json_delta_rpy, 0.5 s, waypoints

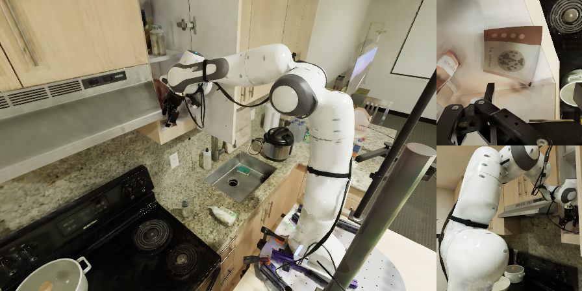R 729 77 693, 39 29 -87, -86 45 -24, 87. Camera -44 597 1150, 54 -63 -56, -76 -65 0

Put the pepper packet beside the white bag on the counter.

{"arm": {"position": {"x": -1.2, "y": 0.1, "z": -2.1}, "rotation": {"roll": 0.1, "pitch": 0.4, "yaw": -0.2}, "grip": 1.00}}
